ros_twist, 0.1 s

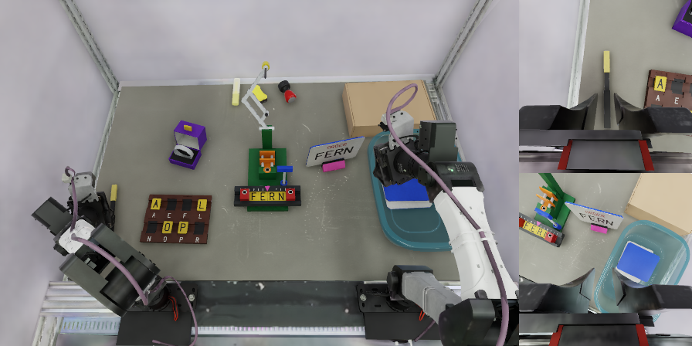R 272 -265 200, 64 31 -71, 44 -90 0, 39. L 222 485 56, 77 10 -63, 13 -99 0, 35. Camera -167 8 959, 49 4 -87, 1 -100 -4

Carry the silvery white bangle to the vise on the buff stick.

right_twist: {linear: {x: 0.000, y: 0.000, z: 0.000}, angular: {x: 0.00, y: 0.00, z: 0.00}}
right_gripper: {position: 0.040}
left_twist: {linear: {x: -0.004, y: -0.007, z: -0.003}, angular: {x: -0.05, y: 0.05, z: 0.00}}
left_gripper: {position: 0.036}
